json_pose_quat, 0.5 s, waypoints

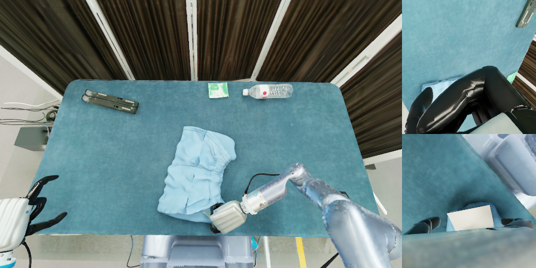R 236 -84 37, 0 0 -100, -71 70 0, 90, tips -22 73 137, -30 151 139, -33 76 90, -45 76 72, -61 78 61. L 275 373 244, 49 -38 -78, 86 7 51, 97, tips -2 70 138, 10 155 138, 18 75 89, 32 78 73, 50 79 67. Camera 272 -7 751, 36 1 -93, 2 -100 0
{"right": {"position": [0.236, -0.084, 0.037], "rotation": [0.002, -0.385, 0.923, 0.000], "gripper": 0.090, "thumb": [-0.022, 0.073, 0.137], "index": [-0.030, 0.151, 0.139], "middle": [-0.033, 0.076, 0.090], "ring": [-0.045, 0.076, 0.072], "little": [-0.061, 0.078, 0.061]}, "left": {"position": [0.275, 0.373, 0.244], "rotation": [0.325, 0.680, 0.655, 0.050], "gripper": 0.097, "thumb": [-0.002, 0.070, 0.138], "index": [0.010, 0.155, 0.138], "middle": [0.018, 0.075, 0.089], "ring": [0.032, 0.078, 0.073], "little": [0.050, 0.079, 0.067]}}

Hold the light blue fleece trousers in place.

{"right": {"position": [0.238, -0.081, 0.027], "rotation": [0.007, -0.425, 0.905, -0.009], "gripper": 0.087}}
